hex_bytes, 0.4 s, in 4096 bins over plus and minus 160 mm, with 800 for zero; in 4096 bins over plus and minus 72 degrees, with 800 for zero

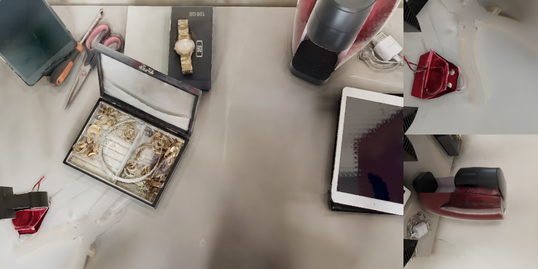R 372 736 218, -32 27 91, 94 -1 34, 94. L -336 917 116, 17 98 14, -97 19 -14, 94. Camera 954, 0 96 27, 100 0 0

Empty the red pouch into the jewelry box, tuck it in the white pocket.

800800800800800800000815814877754873890000
